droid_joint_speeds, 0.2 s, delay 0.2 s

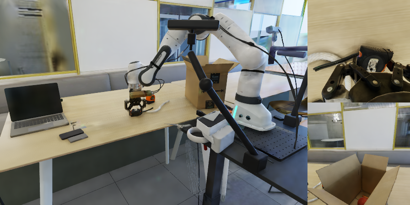R joints 24 50 17 -98 -23 145 62, 498 430 6, 0 0 -100, 12 99 0, 73. Camera -585 926 496, 81 -48 -33, -51 -86 0

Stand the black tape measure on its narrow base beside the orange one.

[0.02, -0.01, -0.02, 0.00, 0.03, 0.00, -0.02, 0.61]
